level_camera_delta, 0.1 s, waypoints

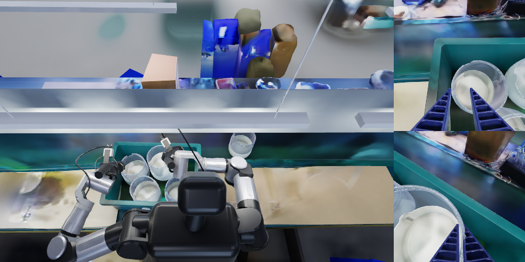R -137 1147 648, -33 66 68, 83 -14 54, 7. L -415 1132 566, 0 67 74, 100 0 1, 32. Camera 1416, 1 82 57, 100 -2 0

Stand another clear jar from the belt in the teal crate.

R500525500500502499493 L501501499500500500500
